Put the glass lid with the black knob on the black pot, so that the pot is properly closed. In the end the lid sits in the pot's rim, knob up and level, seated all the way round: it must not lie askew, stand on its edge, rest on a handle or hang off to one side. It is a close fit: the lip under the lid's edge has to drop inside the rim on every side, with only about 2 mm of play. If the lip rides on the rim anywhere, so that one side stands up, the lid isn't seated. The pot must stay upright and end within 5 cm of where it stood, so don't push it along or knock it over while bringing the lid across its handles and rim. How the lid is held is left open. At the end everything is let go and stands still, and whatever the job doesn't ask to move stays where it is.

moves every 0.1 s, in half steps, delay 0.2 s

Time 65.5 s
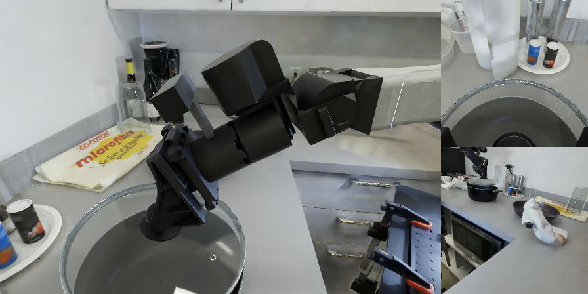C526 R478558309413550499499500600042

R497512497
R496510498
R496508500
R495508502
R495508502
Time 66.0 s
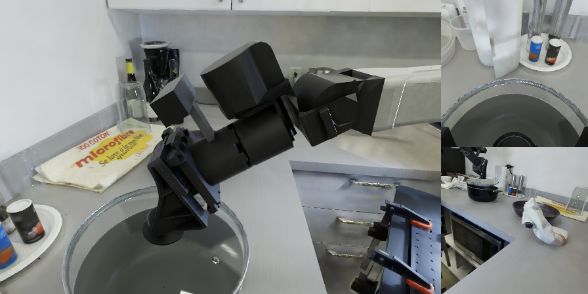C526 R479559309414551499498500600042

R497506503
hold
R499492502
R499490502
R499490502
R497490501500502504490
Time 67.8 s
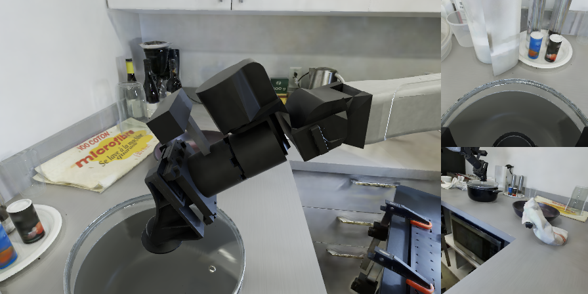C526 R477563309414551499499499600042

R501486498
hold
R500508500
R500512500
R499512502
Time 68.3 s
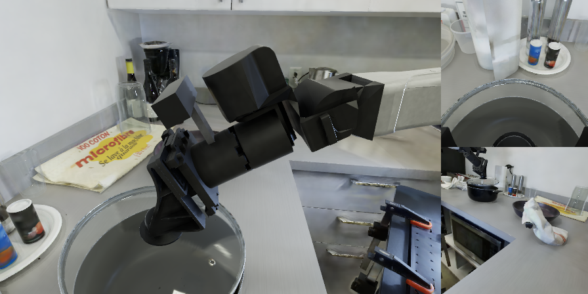C526 R478559308413548499499499600042

R502510501
R504510502500500496490
R504510502
R504510502
R504510502
R504510502
R504510502
R504508502
R502508501
R502506501
R499504502
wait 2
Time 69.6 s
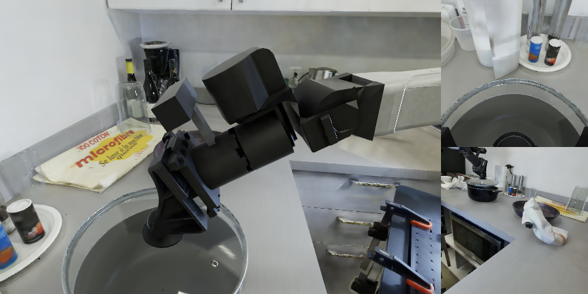C526 R478560308413550499499499600042

hold
hold
hold
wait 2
R498504499
R498506499
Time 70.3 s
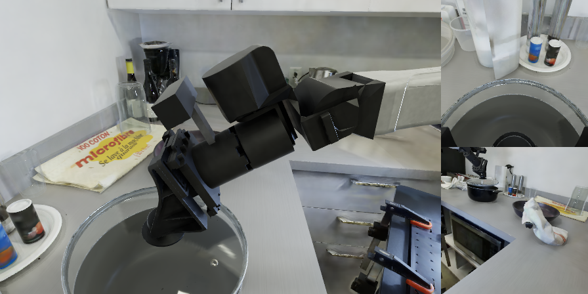C526 R478559308413550499499499600042

R498506499
R498512499
R498516499
R497524501500500496490
R496532500
R496536500500500494490
R496538498500500494490
R496532498
R496528498500500496490
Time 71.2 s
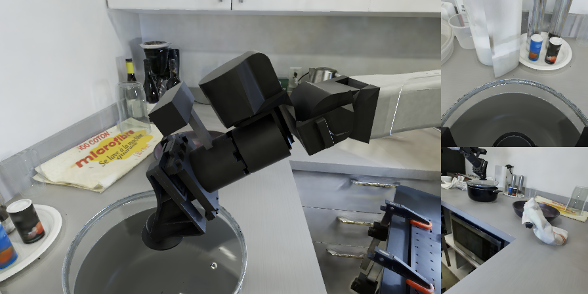C526 R478562308414551499499499600042

R498526499
R498528499500500496490
R498528499
R500530500500500496490
R502532501
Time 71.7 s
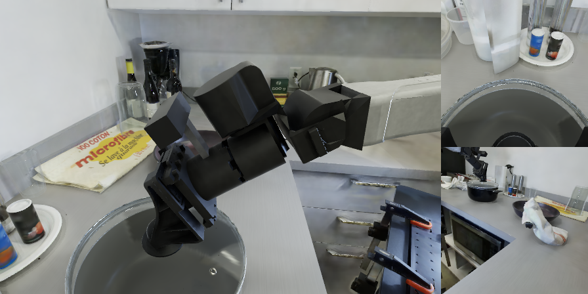C526 R478564308415553499499499600042

R503532499500500494490
R503534499500500494490
R503538499499500493490
R502536501499500493490
R503532499
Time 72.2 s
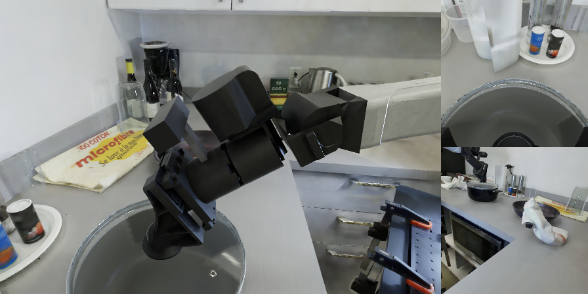C526 R477566308416554499499499600042

R503528499
R503526499
R503526499
R503526499
R503526499
R503524499
R505522498
R505518498
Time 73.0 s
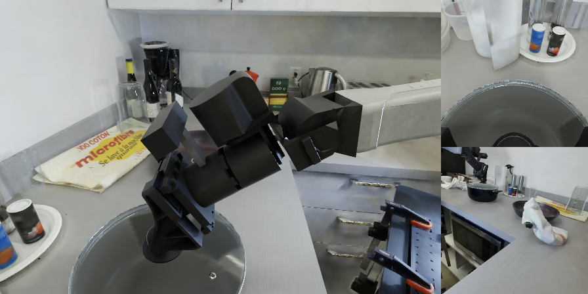C526 R477567308416554499499499600042

R507516499
R509514499
R509512499
R509512499
R508512501
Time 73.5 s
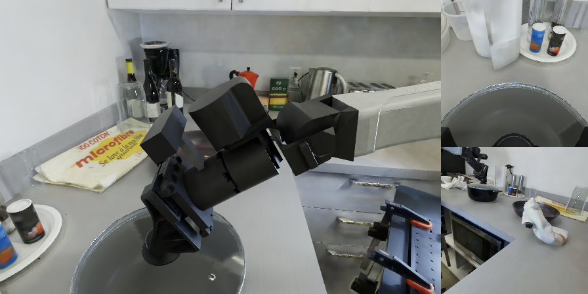C526 R477568308416554499499500600042

R508510501
R508512501
R509510499
R509510499
R509510499
R509510499
R508510501
R502498501
R495486502
R491476501
R485468500
R486454498501500503527
R487440499501500507527
R498418499500500511526
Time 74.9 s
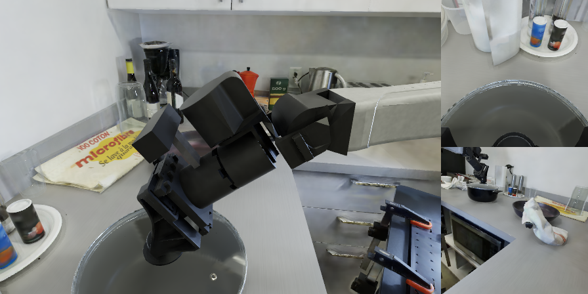C526 R477569308419559499499500600042

R508410501501500509507
R536418502
R556410502
R568414502
R571414501500500506500
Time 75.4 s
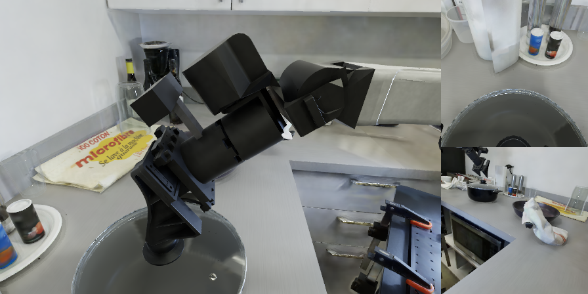C526 R479558309418558499499500600068

R548436500501500509500
R520460500501500507500
R500480500
R493490501
R493490501
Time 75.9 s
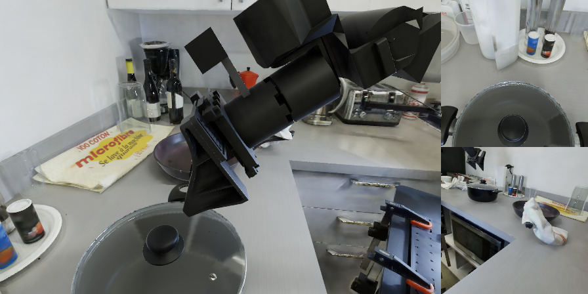C526 R490547309418557499499500600068

R493490501
R493492501
R492490503
R493490501
R493492501
R495496502
R496502500
R496502500
R496504500
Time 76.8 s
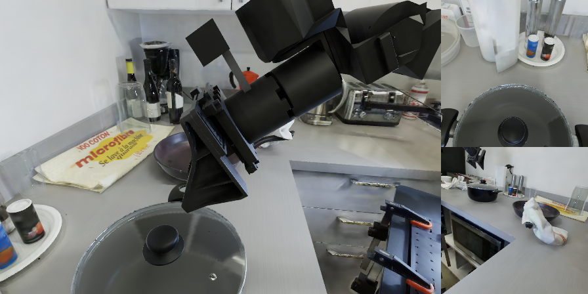C526 R489546309417556499499499600068

R496506500
R497506501
R497504501
hold
hold
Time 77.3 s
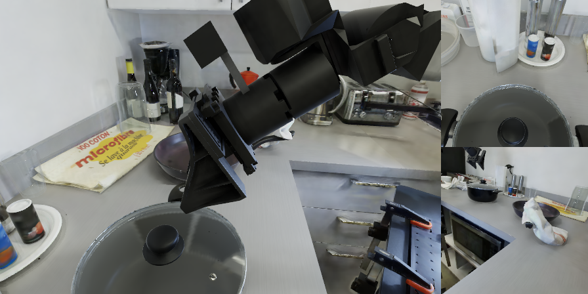C526 R489546309417556499499499600068

hold
hold
hold
hold
hold
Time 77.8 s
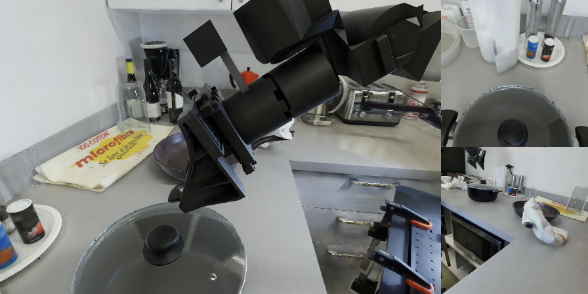C526 R489546309417555499499499600068

hold
hold
hold
hold
hold
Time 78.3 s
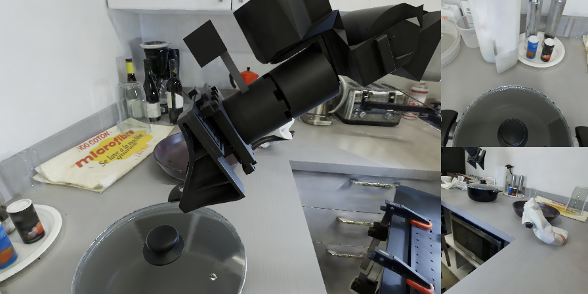C526 R489546309417555499499499600068

hold
hold
hold
hold
hold
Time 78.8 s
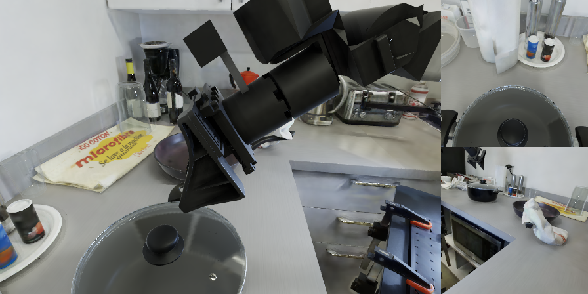C526 R489546309417555499499499600068

done
